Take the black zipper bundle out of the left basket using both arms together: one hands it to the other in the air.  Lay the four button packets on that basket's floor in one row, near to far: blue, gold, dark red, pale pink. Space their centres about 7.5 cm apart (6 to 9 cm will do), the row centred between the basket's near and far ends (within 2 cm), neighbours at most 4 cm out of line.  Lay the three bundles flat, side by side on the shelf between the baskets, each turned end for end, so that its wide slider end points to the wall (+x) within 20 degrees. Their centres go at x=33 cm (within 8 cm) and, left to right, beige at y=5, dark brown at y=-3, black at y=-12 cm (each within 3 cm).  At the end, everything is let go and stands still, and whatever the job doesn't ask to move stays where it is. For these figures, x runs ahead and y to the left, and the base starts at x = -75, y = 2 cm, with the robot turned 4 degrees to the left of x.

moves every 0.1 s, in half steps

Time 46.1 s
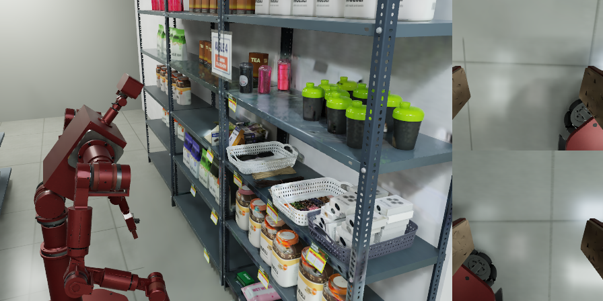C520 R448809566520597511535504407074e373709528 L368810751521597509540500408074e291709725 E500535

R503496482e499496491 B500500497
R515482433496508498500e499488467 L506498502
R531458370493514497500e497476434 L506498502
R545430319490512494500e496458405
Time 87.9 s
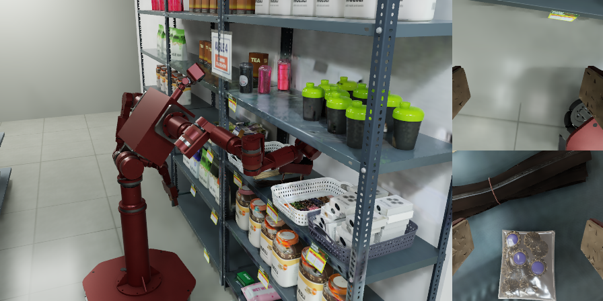C520 R575690676500584554599506490074e523638591 L414810849519597511549500413074e340709815 E470556

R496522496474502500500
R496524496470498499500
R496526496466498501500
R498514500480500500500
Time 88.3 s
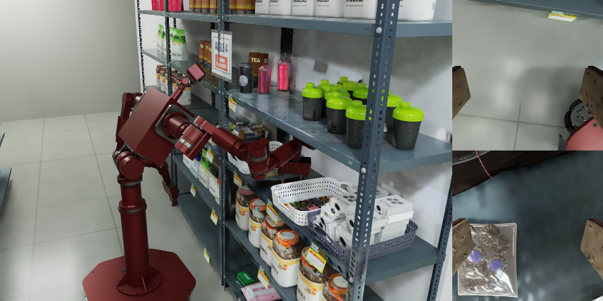C520 R574695675500594534599504490074e529644599 L414810849519597511549500413074e340709815 E470556

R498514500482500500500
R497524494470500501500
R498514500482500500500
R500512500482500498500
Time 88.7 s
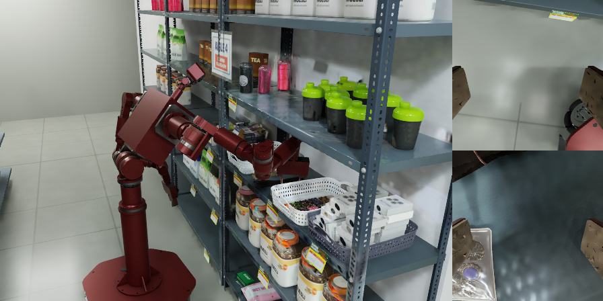C520 R574698674499598518599503489074e534648607 L414810849519597511549500413074e340709814 E470556

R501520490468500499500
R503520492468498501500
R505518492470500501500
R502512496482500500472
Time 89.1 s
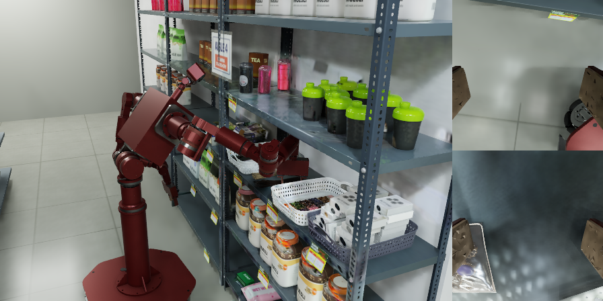C520 R574701673499600497599501489064e539650617 L414810849520597511549500413074e340709815 E470556

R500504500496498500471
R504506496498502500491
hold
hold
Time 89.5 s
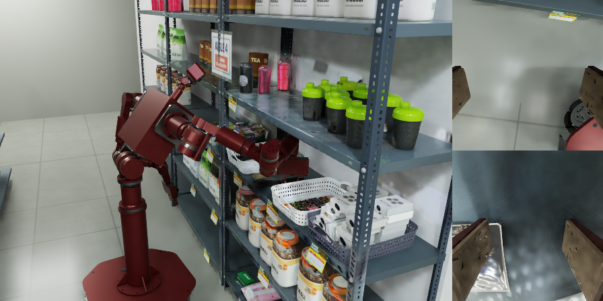C520 R574701673499600496599501489048e539650617 L414809849520597511549500413074e340709814 E470556

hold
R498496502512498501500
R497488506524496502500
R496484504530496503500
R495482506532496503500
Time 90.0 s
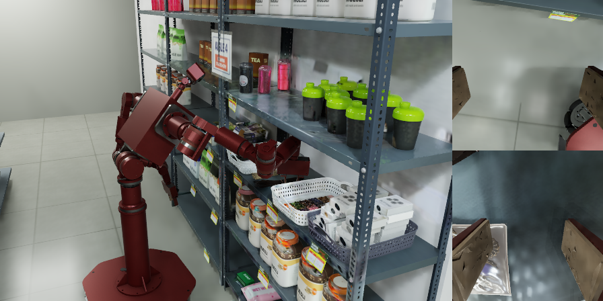C520 R574698674497599514600504492047e536648609 L414809849520597511549500413074e340709814 E470556

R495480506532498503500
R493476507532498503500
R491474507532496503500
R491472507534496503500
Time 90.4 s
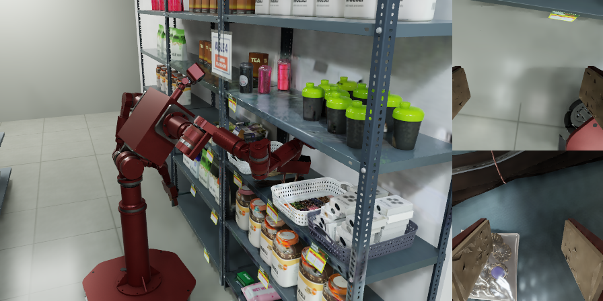C520 R572692676494592539600507497047e529644599 L414809849520597511549500413074e340709814 E470556

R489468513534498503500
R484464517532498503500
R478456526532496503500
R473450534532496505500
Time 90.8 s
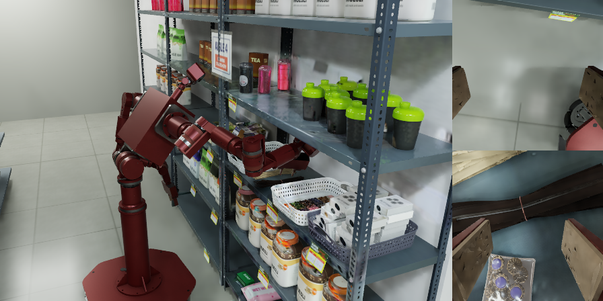C520 R568683682491579561600510502047e523638591 L414809849520597511549500413074e340709815 E470556

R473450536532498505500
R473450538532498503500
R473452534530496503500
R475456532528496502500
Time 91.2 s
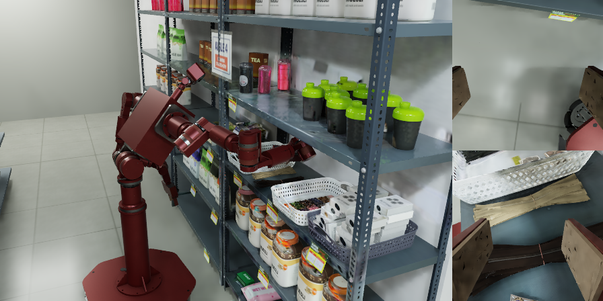C520 R563671690488562578599510507046e518632587 L414809849520597511549500413074e340709815 E470556

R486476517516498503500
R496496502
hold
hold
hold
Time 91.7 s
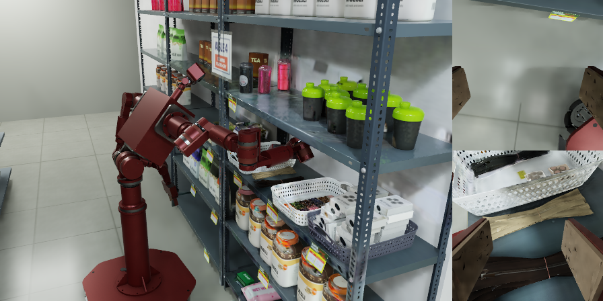C520 R561669691487558581599511508046e517631586 L414809849520597511549500413074e340709815 E470556

R500502500500500500528
R500502500500500500528
R500502500500500500505
hold
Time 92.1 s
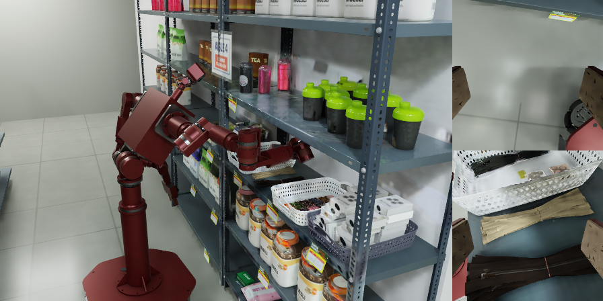C520 R561670691487558580599511508074e518632586 L414809849520597511549500413074e340709815 E470556

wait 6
R498502500e500500500
R496504504498496500500e506508503
R492506505494492499500e513518509
R488510505492490497500e515526511
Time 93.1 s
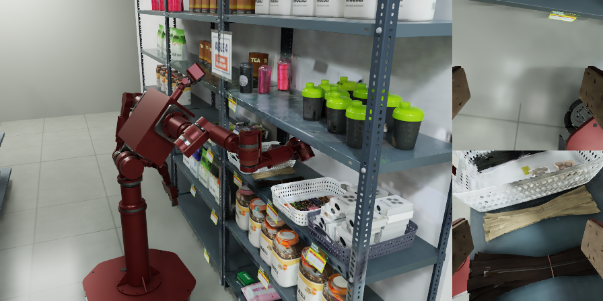C520 R560671692485560578599510512074e519634587 L414809849520597511549500413074e340709815 E470556

R488514503492490497500e517534512
R488522497488490499500e517542515
R491526493486492499500e517546517
R495524488488494497500e513552517
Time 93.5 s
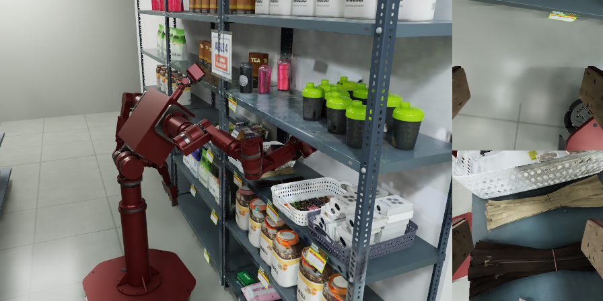C520 R558674691481567572598510517074e523643591 L414809849520597511549500413074e340709815 E470556

R502528478486498497500e509556517
R507532470484504499500e507556517
R509530465484508501500e501556516
R512530459484510501500e497552514
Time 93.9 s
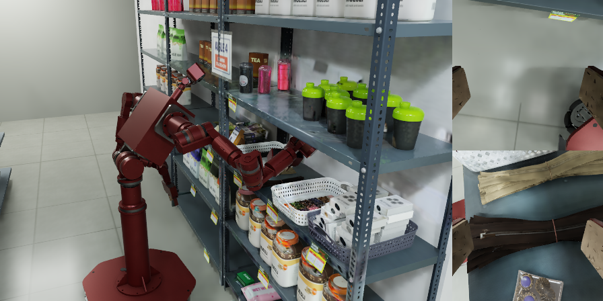C520 R560680683484575564599511512074e523655594 L414809849520597511549500413074e340709815 E470556

R512530457486512501500e493550511
R510528455488514503500e489546507
R510524457488516503500e488538505
R507520462490514501500e488532503
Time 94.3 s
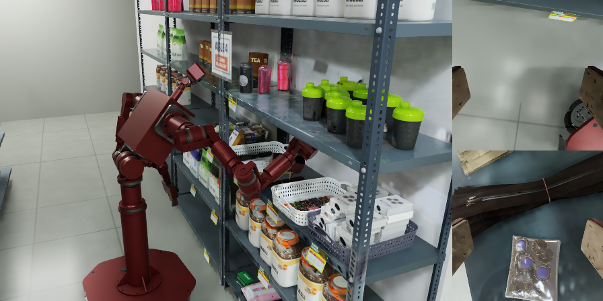C520 R562686674489581557599513500074e522663596 L414809849520597511549500413074e340709815 E470556

R505516470494510501500e490524501
R502510482496506502500e494514501
R501504494e498506500
hold
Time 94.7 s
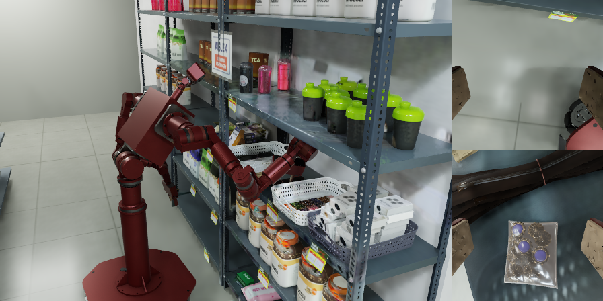C520 R563687671491583556599513496074e521665596 L414809849520597511549500413074e340709815 E470556

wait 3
R496514500488500499500
R494526497474502498500
R496526496468500495500
R496526496468498495500
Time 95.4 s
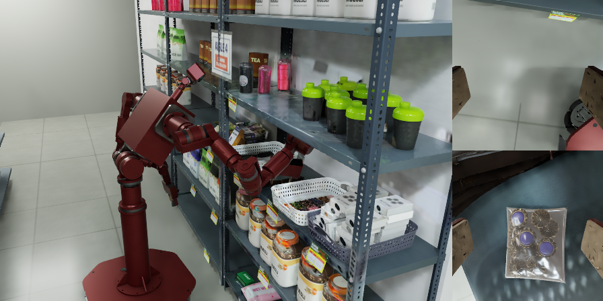C520 R561693670492592539599511493074e523659596 L414809849520597511549500413074e340709815 E470556

R498516498480500496500
R498516498480500496500
R494526495472500496500
R498514500480500496500
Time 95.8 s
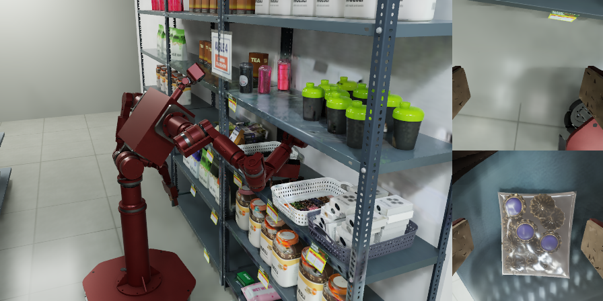C520 R560698669495597522599507492074e528657601 L414810849520597511549500413074e340709815 E470556

R502514496478500496500
R503522492468500495500
R505522490468498495500
R507518491470498496500
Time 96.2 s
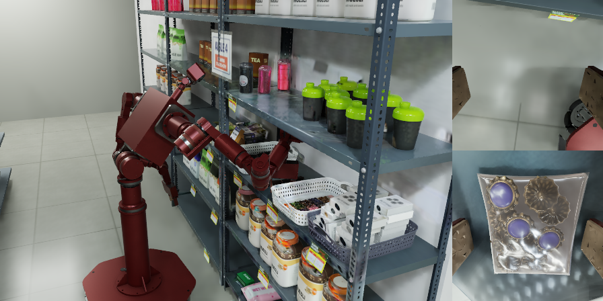C520 R561702667499600500600501491074e532661610 L414810849520597511549500413074e340709815 E470556

R502510496484500499471
R500502502498500500471
R500500500500500500489
R500500500500500500489
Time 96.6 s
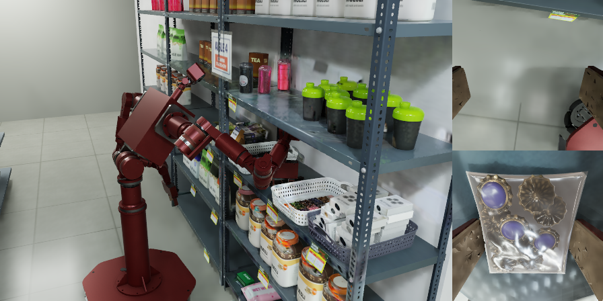C520 R562702667499600496600500491057e534661612 L414810849520597511549500413074e340709814 E470556

R500502500500500500489
R500494504514498501490
R497484506528496502490
R496480504532496503490
R495478506534496503490
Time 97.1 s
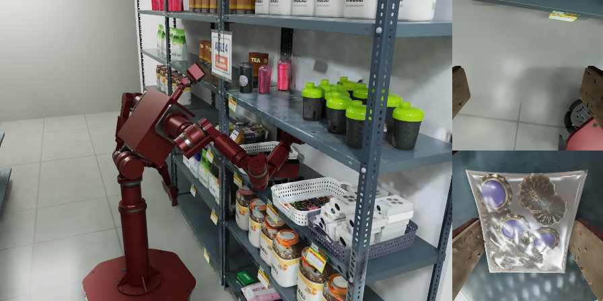C520 R561699668497599517600504494057e529658603 L414809849520597511549500413074e340709814 E470556

R493474509536496503490
R493472511536496503490
R493470511536496503490
R489472513534496505490e471548485
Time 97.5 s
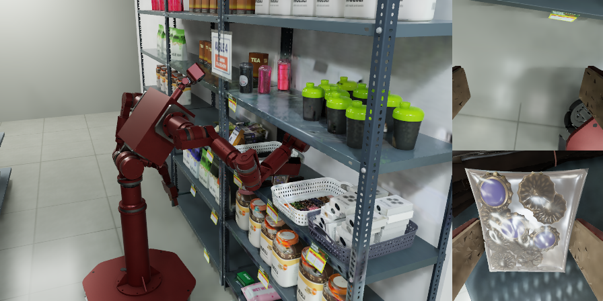C520 R560692671495590543600506499057e521654591 L414809849520597511549500413074e340709815 E470556

R479466528534494505490e481570508
R478450544538496503490
R476444548538496503490
R474444548538494503490
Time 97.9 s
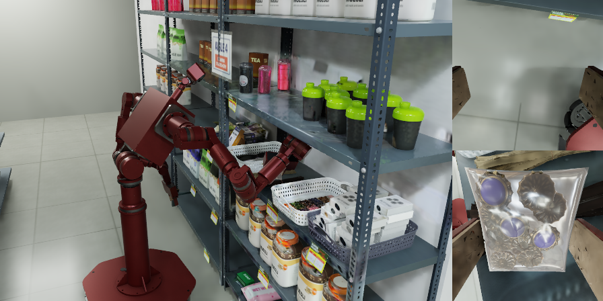C520 R555681680490574566599509504057e518667594 L414809849520597511549500413074e340709815 E470556

R476446546536496503490
R478448544532496503490
R488472525518496502490
R497494506
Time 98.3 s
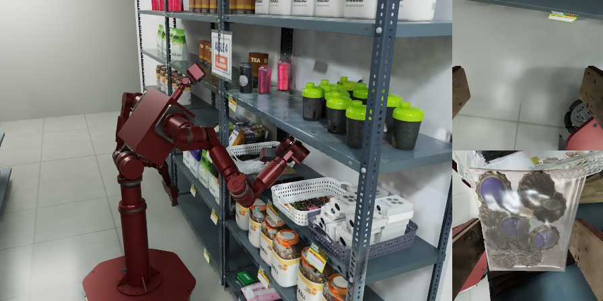C520 R551673687487561578599510509057e517673597 L414809849520597511549500413074e340709815 E470556

hold
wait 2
R500500502e500502502
R499502510502500502490e503504506
R498502522504498504490e509506513
